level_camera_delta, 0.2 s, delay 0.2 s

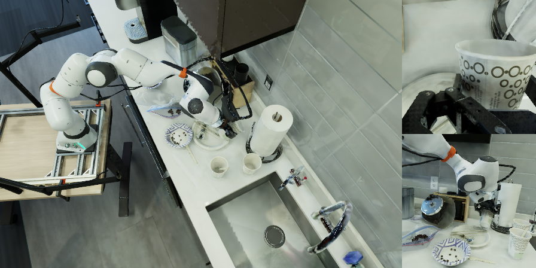R 157 1190 643, 54 83 15, 32 -3 -95, 77. Camera 1307, 0 89 46, 100 0 0

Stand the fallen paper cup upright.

R530497549517485468499
